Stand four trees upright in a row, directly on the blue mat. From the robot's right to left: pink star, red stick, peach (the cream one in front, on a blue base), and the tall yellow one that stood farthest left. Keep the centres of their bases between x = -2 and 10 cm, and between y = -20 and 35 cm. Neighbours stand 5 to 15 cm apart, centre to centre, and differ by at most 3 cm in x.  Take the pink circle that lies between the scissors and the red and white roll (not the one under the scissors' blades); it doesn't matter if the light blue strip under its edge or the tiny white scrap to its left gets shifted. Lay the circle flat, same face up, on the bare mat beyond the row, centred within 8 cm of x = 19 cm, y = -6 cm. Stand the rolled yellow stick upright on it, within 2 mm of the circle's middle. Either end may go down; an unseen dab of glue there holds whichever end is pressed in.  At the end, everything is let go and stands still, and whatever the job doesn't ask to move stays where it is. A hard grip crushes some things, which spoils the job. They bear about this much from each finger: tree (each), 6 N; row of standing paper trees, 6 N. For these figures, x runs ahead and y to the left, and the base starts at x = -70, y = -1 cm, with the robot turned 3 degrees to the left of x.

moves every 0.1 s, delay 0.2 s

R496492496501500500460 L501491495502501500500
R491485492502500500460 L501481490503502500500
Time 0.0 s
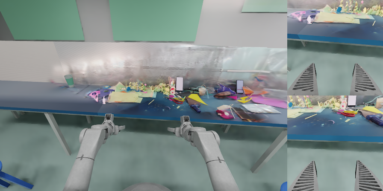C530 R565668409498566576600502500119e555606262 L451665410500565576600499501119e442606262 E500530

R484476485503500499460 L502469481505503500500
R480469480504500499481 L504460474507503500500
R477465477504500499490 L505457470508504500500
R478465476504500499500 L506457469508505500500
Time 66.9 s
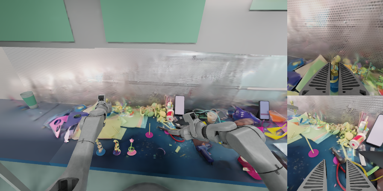C530 R548641384461564567587500550058e591601250 L428627433483536592599504516024e436599269 E500530

L490514437498505500500
L491514437498505501500
L492514438498505501500
L493511439499506501500
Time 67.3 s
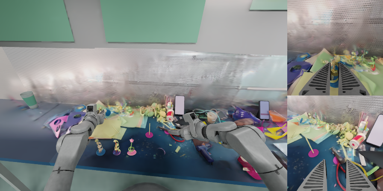C530 R548641384461564567587500550058e591601250 L424630409490536593599504509024e431602245 E500530

L493510439499506500500
L493511438499505500500
L493511438499505501500
L493512440498506501500
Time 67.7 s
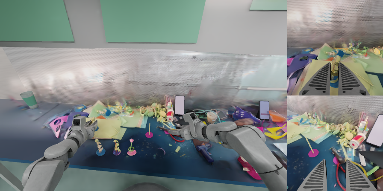C530 R548641384461564567587500550058e591601250 L420632386497536593600504502024e427597221 E500530

L494512442498506500500
L496518454499504500500
L498526464
L498527478
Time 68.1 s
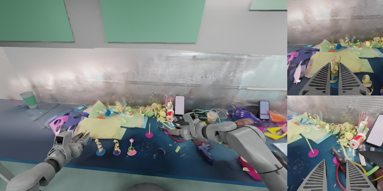C530 R548641384461564567587500550058e591601250 L418635365504536593600505494024e426589203 E500530

L498524487
L500517493
L501513495
L501510497
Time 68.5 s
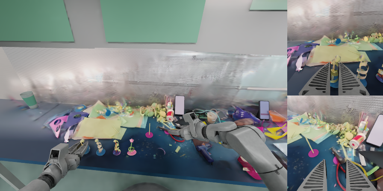C530 R548641384461564567587500550058e591601250 L417644359504537593600504494024e427587198 E500530

L501508497
L501504498
L501502499
L501502499
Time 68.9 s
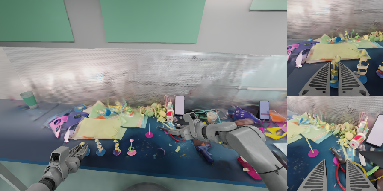C530 R548641384461564567587500550058e591601250 L417646359504537593600504494024e427587198 E500530

L501502499
L501502499
hold
hold
hold
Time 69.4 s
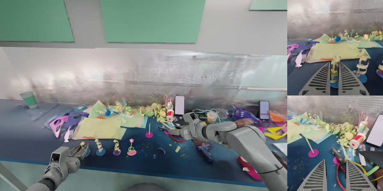C530 R548641384461564567587500550058e591601250 L417646358504537593600505494024e427587198 E500530

L500500500500501500524
L500500500500501500524
L499499500500500500513
hold
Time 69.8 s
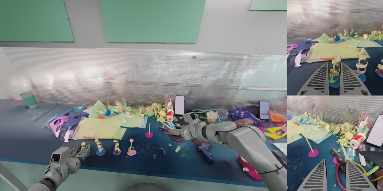C530 R548641384461564567587500550058e591601250 L418647358505537593600505493045e427587198 E500530

hold
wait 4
L499497491
L499494483
L500489472
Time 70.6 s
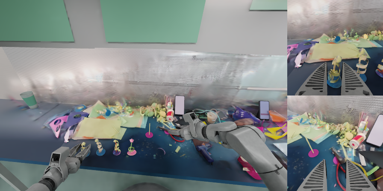C530 R548641384461564567587500550058e591601250 L417646358504537593600505493046e428585196 E500530

L501484465
L501482468
L501481474
L501484482
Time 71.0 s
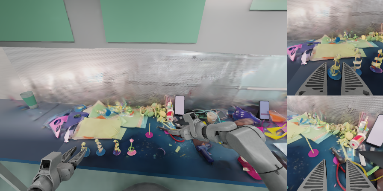C530 R548641384461564567587500550058e591601250 L416640346504537593600505493046e429579188 E500530

L502490487
L502496493
L501500497
L501501498
